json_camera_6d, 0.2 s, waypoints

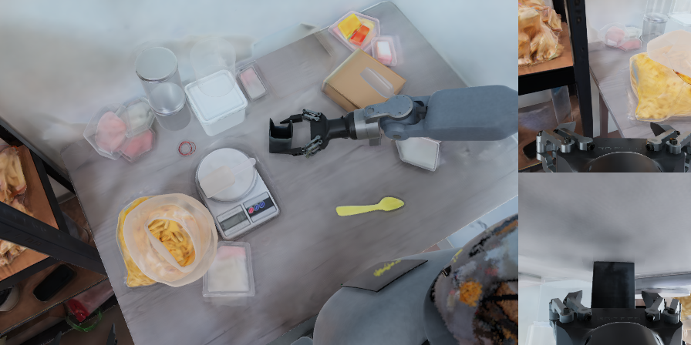R 59 -92 1017, -93 12 36, -2 93 -37, 83. L -344 311 788, -12 -52 85, 99 -13 5, 103. Camera 951, 0 -37 -93
{"right": {"position": [0.059, -0.092, 1.017], "rotation": [0.378, 0.351, 0.857, -0.024, 0.929, -0.370], "gripper": 0.083}, "left": {"position": [-0.344, 0.311, 0.788], "rotation": [-0.086, -0.846, -0.527, 0.990, -0.134, 0.053], "gripper": 0.103}}

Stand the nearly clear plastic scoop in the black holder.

{"right": {"position": [0.074, -0.095, 1.007], "rotation": [0.377, 0.351, 0.857, -0.022, 0.928, -0.371], "gripper": 0.084}, "left": {"position": [-0.344, 0.311, 0.788], "rotation": [-0.086, -0.846, -0.527, 0.990, -0.134, 0.053], "gripper": 0.103}}
